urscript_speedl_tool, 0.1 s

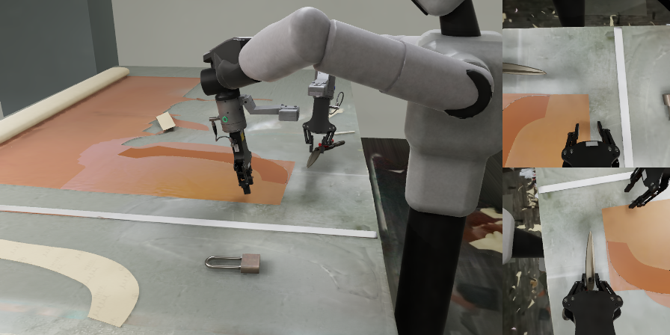R 177 451 1213, -12 91 -40, -95 1 32, 23. L -11 472 1032, 19 98 -4, -17 -1 -98, 47. Camera 522, 0 39 92, 100 1 0

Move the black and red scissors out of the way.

speedl(in_tool([-0.079, 0.092, -0.047, -0.13, 0.01, 0.33]), a=5) # right
rq_move(255) # right
speedl(in_tool([0.000, 0.000, 0.000, 0.00, 0.00, 0.00]), a=5) # left
rq_move(90) # left
